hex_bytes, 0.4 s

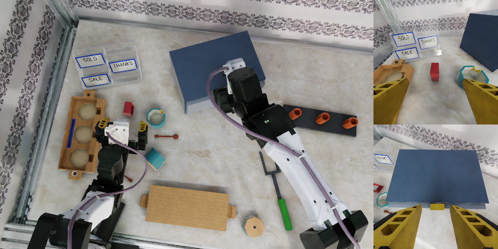R 115 769 292, -19 77 61, 96 0 29, 48. L -188 868 222, 4 37 93, 99 7 -7, 93. Camera 946, 0 97 24, 100 0 0

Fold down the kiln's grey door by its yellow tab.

7D280787780E7EF7FE7D3800800800800800800000
